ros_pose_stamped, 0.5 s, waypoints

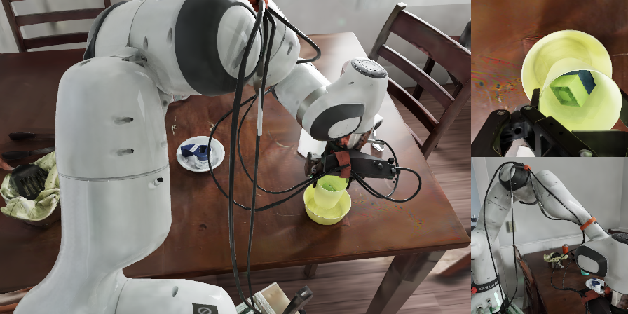R 191 -546 102, 1 2 -100, 56 83 3, 76. Camera -212 -9 876, 57 -37 -73, -54 -84 1
pose: {position: {x: 0.1908, y: -0.5456, z: 0.1020}, orientation: {x: 0.293, y: 0.956, z: 0.014, w: 0.003}}
gripper: {position: 0.0762}

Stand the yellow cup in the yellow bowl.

pose: {position: {x: 0.1884, y: -0.5485, z: 0.0680}, orientation: {x: 0.294, y: 0.956, z: -0.001, w: -0.002}}
gripper: {position: 0.0416}
